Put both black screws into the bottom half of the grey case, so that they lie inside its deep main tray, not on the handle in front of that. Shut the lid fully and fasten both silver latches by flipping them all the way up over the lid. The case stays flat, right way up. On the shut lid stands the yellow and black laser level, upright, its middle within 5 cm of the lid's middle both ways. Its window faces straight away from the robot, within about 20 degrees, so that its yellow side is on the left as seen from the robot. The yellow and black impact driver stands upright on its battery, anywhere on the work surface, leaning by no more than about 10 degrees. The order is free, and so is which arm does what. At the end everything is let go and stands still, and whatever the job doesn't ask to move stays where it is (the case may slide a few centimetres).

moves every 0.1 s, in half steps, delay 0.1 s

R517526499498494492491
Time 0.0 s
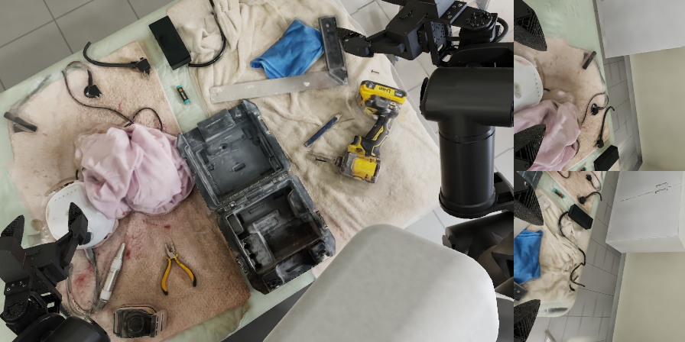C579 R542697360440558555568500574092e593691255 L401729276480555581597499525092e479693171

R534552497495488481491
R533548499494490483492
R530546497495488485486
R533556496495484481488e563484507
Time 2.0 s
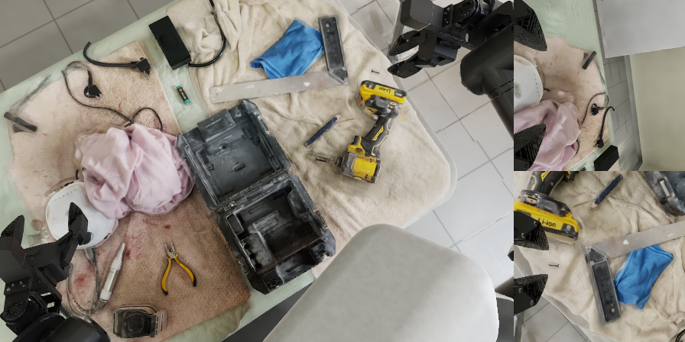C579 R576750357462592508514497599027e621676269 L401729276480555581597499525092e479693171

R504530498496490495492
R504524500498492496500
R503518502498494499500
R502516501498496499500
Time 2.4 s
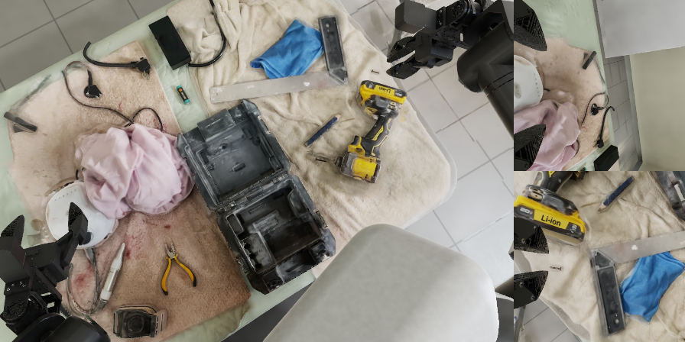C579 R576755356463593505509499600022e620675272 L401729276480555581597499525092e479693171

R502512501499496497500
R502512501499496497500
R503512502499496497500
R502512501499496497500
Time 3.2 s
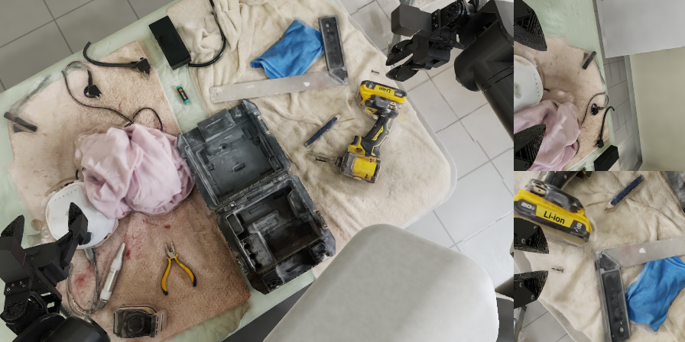C579 R577758356465594502506500600022e619675274 L401729276480555581597499525092e479693171

hold
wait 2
R495516509
R489530514
R488526509
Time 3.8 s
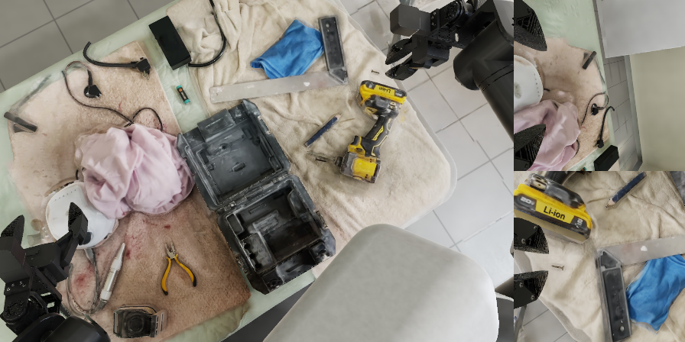C579 R576761358466594503506499600022e617675275 L401729276480555581597499525092e479693171

R490522506
R491522504
R490522501
R492518502
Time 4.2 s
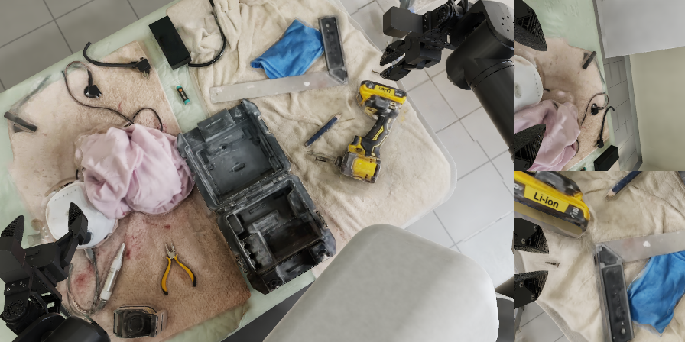C579 R575766359466594503506499600022e614675278 L401729276480555581597499525092e479693171

R495514501
R493512500
R493512500
R493512500
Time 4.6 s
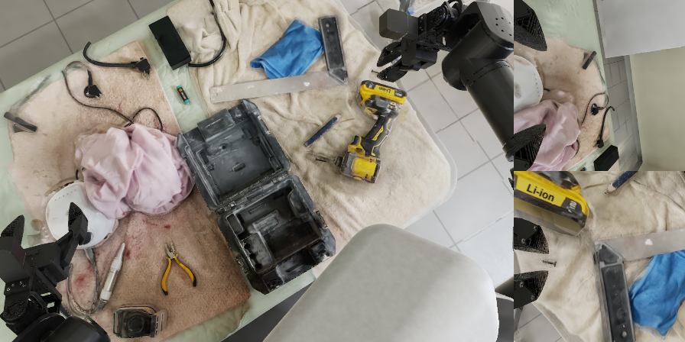C579 R574768360466594503506499600022e612676279 L401729276480555581597499525092e479693171

R495512501
R496506500
hold
hold
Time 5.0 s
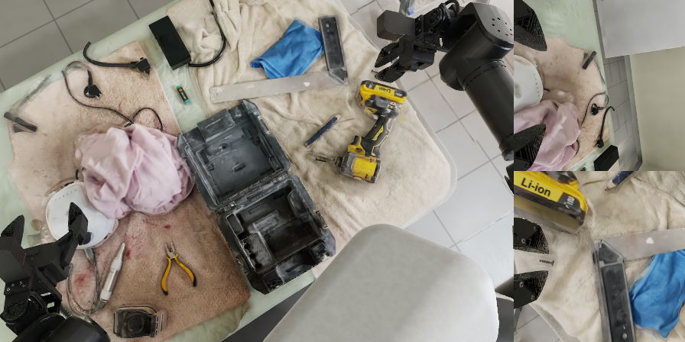C579 R574769360466594503506499600022e611676280 L401729276480555581597499525092e479693171

hold
R498504499
R498508499
R498506499
R499506497
R500506496
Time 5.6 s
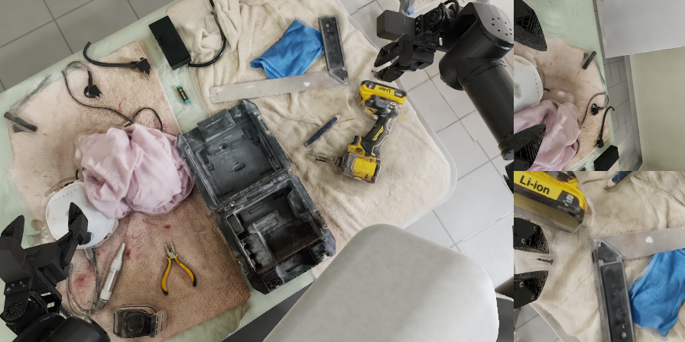C579 R573770360465594503506499600022e610676280 L401729276480555581597499525092e479693171

R500506496
R500506496
R500506496
R500504496
R500504496
R500504496
R500504496
R500504496
R500504496
R500504496
R500504496498500499478
R500504496498500499478
R502502497498500499485
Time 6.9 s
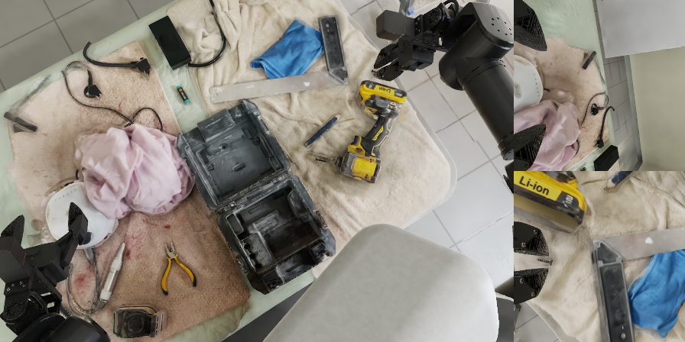C579 R573770360465594502505499600005e610676280 L401729276480555581597499525092e479693171

R503500499498500499495
R501502498500500500495
R501502498500502500495
R502466497
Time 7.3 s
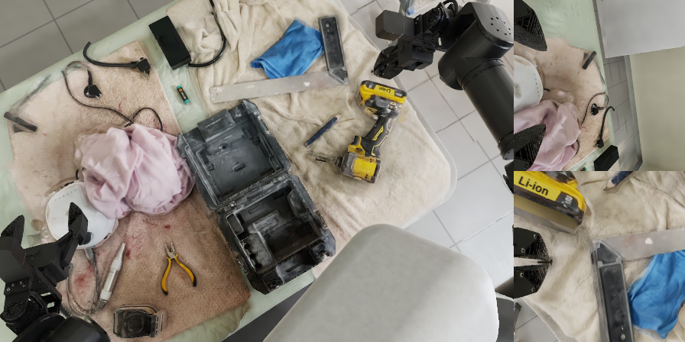C579 R573770360465594502505499600005e611676279 L401729276480555581597499525092e479693171

R502432497
R502444508
R502478508
hold
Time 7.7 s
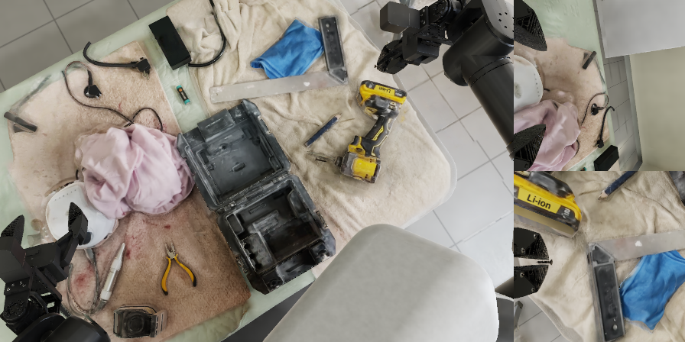C579 R573761360466594502505500600005e614675278 L401729276480555581597499525092e479693171

hold
hold
hold
hold
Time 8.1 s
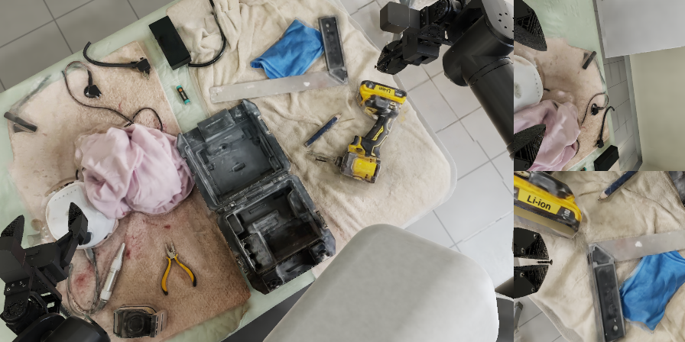C579 R573760359466594502505500600005e616674277 L401729276480555581597499525092e479693171

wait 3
R499466497501492498495
R498430496503486499495
R488410486505480499495
R478412463507478497495
R466446447507480497495
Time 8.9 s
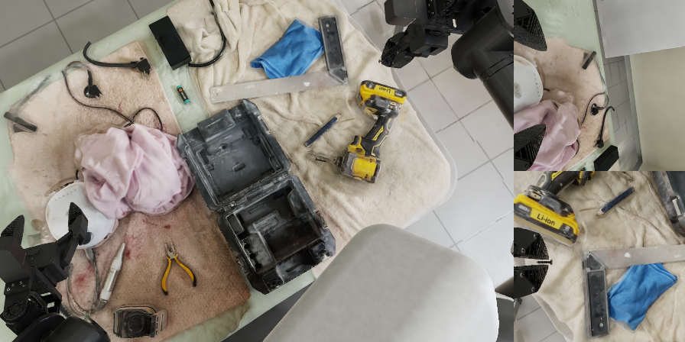C579 R571745355467594500493498600005e621673275 L401729276480555581597499525092e479693171

R464478439505484499495
R463494434503484499495
R477498461501490498495
R477502461501492498495
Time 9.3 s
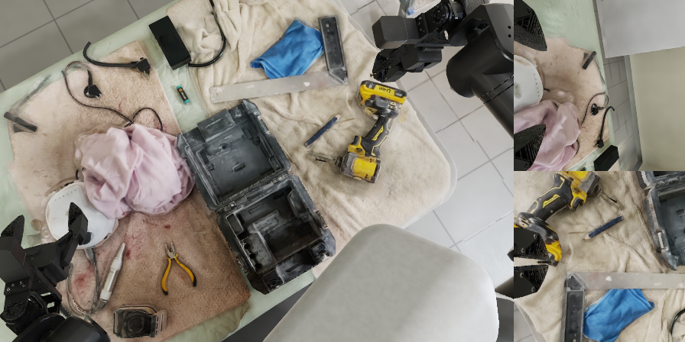C579 R564741345468595499483495598005e625673269 L401729276480555581597499525092e479693171

R469502447504488498495
R459504432503484499495
R474504457500490500495
R475502460501490498495
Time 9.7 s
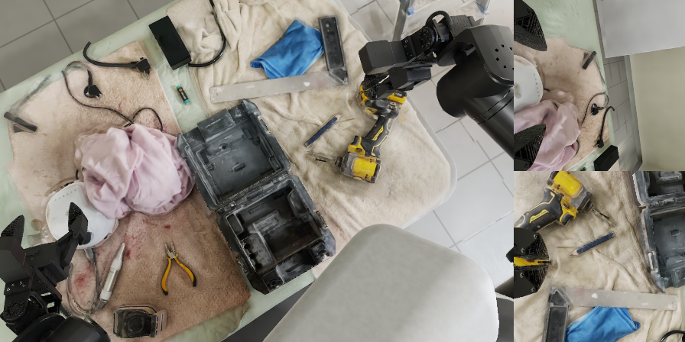C579 R558741334469595499475493597005e627674265 L401729276480555581597499525092e479693171

R468500448504488498495
R458502431503484499495
R473504456500490500495
R473504459500490500495
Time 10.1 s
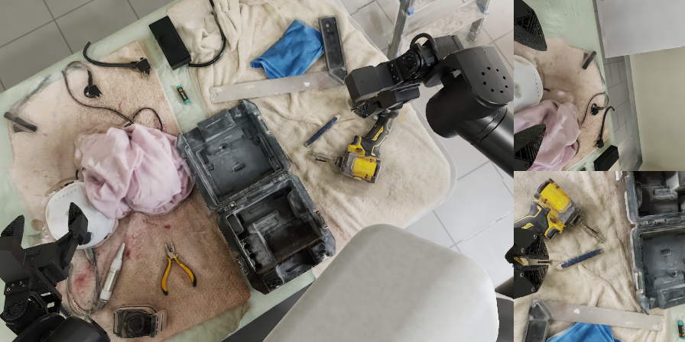C579 R552741325470595498468492594005e627675262 L401729276480555581597499525092e479693171

R468502448503488499495
R459502432503484499495
R474502457501490498495e505498496
R474502457500490500495e503498499
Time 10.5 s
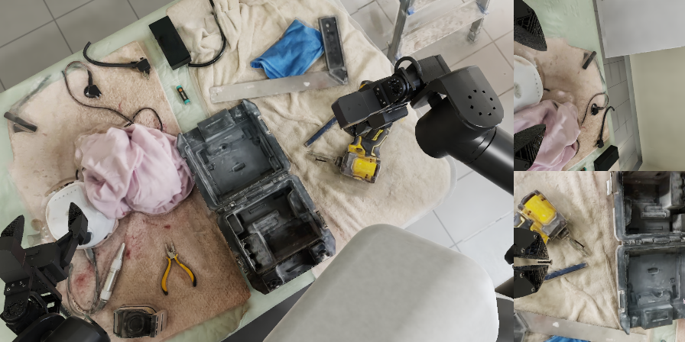C579 R546742315471596497460491591005e627676260 L401729276480555581597499525092e479693171

R467500450503488499495
R458500433503484499495
R473502456500490500495
R474502457500490500495
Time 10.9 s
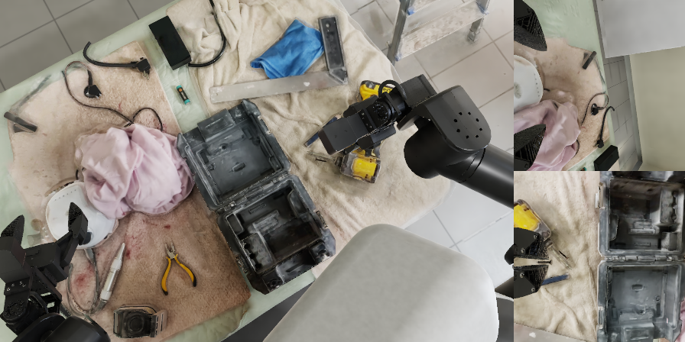C579 R540741306472596496453490588005e627676259 L401729276480555581597499525092e479693171

R468502448503488499495
R457500432502484501495
R472500458500490500495
R472500458500490500495
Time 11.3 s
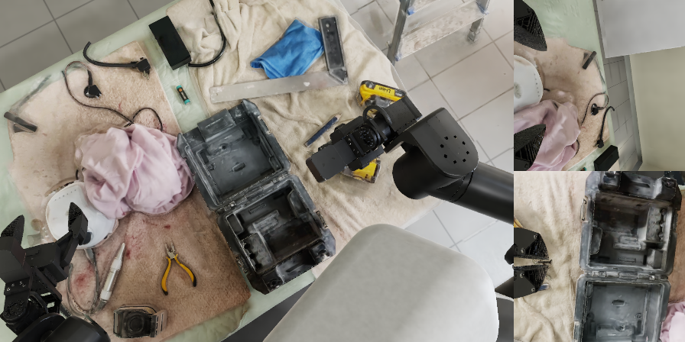C579 R535742296473596495446489583005e625678258 L401729276480555581597499525092e479693171

R465498449503486499495
R457498432502484501495e484510504
R471500459502490501495e489504510
R472500460503488499495
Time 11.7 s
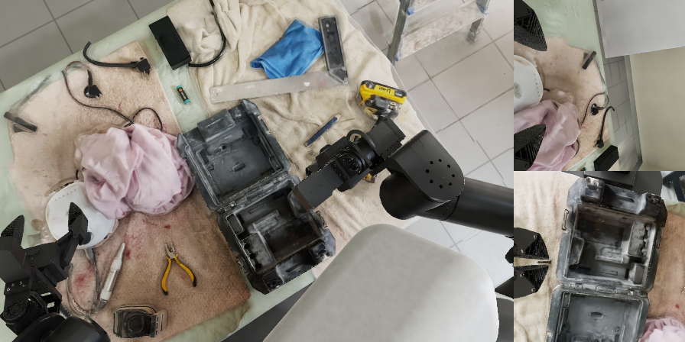C579 R528742285474596494438488578005e622680257 L401729276480555581597499525092e479693171

R467498450503488499495
R458498431500484500495
R472500458500490500495
R472504460502490501495
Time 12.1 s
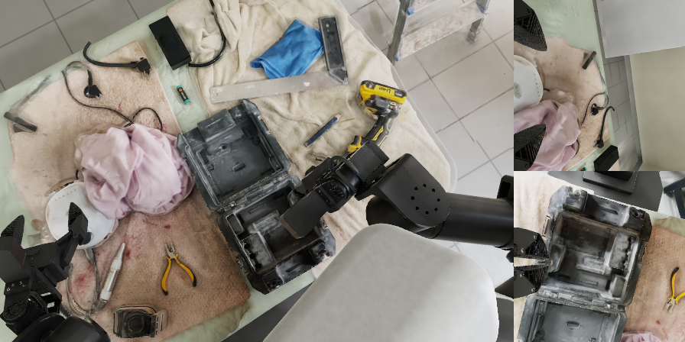C579 R523742276475597493433488573005e618683257 L401729276480555581597499525092e479693171

R466508452503488499495e475512504
R459512432500484500495e468516502
R475506460502488501495
R486530477500490500495
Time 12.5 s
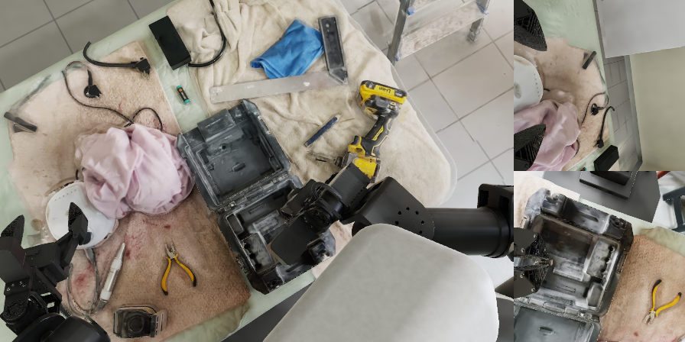C579 R517743266476597492427487567005e614685256 L401729276480555581597499525092e479693171

R485556486503486499495
R487566478503484499495
R492538486501490498495
R493532491501492498495
